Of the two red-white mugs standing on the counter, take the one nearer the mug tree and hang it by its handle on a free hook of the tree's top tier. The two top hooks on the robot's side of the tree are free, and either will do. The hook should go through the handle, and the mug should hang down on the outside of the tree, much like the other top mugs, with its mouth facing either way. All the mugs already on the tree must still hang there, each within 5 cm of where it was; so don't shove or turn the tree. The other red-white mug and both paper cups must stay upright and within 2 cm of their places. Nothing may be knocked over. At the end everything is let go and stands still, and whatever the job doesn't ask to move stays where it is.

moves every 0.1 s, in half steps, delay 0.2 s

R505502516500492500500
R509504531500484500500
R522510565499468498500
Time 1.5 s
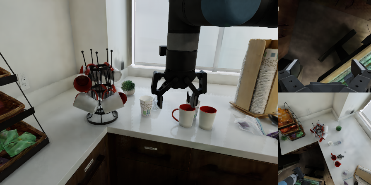C521 R527558357501600502600499503085

R531516593497452500500
R543522630496434498493
R553526658496422498493
R561530677494412499486
R565532689494406499487
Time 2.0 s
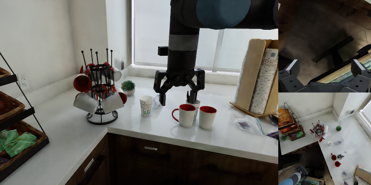C521 R530559367501600502598499521085

R567532695494402499485
R569534697494402499485
R567534698494400499483
R568534699494400499484
R568536699493400501483
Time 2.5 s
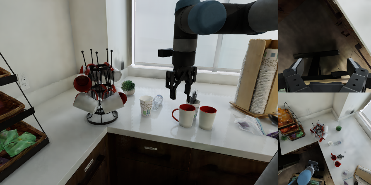C521 R539563395501600500576499565068

R570540698493400501484
R569546697493400501485
R570552695494402502485
R568562692494402502488
R568572689494402502489
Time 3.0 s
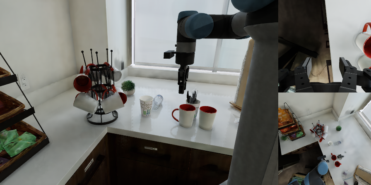C521 R550569427502600497529502596047

R564588682493400503494
R563604673493400503494
R554620649493414503500
R546632627494426502500
R534630593496450501500
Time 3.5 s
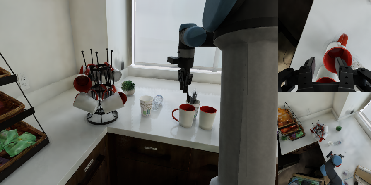C521 R558579452502600496483505598035

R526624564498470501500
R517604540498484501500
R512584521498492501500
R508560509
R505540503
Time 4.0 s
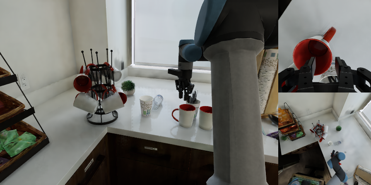C521 R563598467503600495458506590034

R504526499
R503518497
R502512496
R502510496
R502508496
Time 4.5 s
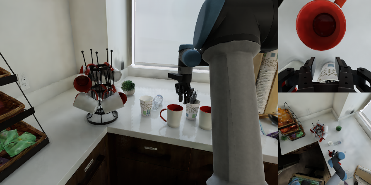C521 R563602468502600495457506590034

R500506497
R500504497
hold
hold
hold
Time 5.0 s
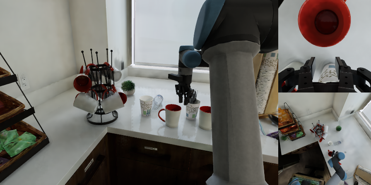C521 R563603467502600494457507590034

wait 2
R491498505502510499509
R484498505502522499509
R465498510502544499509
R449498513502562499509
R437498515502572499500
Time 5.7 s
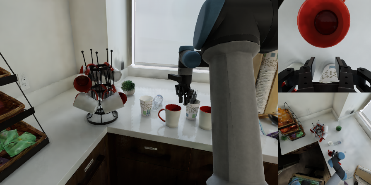C521 R563603467502600494462507592043

R433498516502576499500
R437504515500572500500
R443508512500566500500
R456516510500556500500
R467522506500548500500
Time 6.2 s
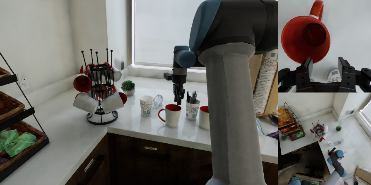C521 R554603469500600494498506600043

R477532503500534500500
R486542501500522500500
R489550499500512500500
R492554496
R492554496
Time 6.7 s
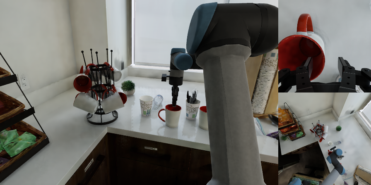C521 R551608470499600494518506598043

R495552497
R493540498
R493526498
R494516499
R494508499
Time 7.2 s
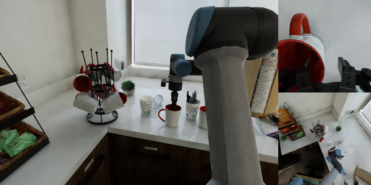C521 R551615470499600494519506598043

R494504499
R494504499
R496502498
R496502498
hold
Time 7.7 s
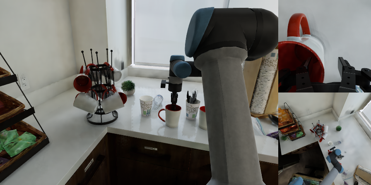C521 R550616470499600494519506598043

hold
hold
hold
hold
R501498502500500500460
R501498502500500500460
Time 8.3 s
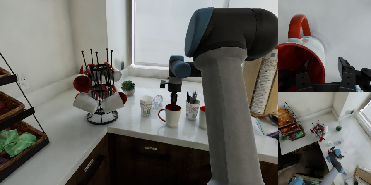C521 R550616469499600494519506598043

R501498502500500500460
hold
R501498502500500500472
R501498502500500500485
R501500502500500500495
